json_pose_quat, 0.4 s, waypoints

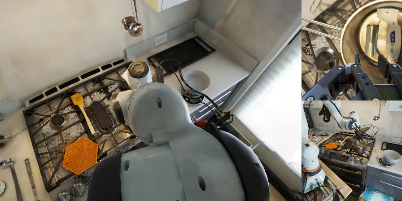R 586 -28 189, 34 -7 -94, -92 20 -35, 35. Camera 99 36 903, 53 -12 -84, -22 -97 0
{"arm": {"position": [0.586, -0.028, 0.189], "rotation": [0.113, -0.619, 0.765, -0.134], "gripper": 0.035}}

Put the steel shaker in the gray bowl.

{"arm": {"position": [0.590, -0.030, 0.126], "rotation": [0.111, -0.616, 0.768, -0.135], "gripper": 0.036}}
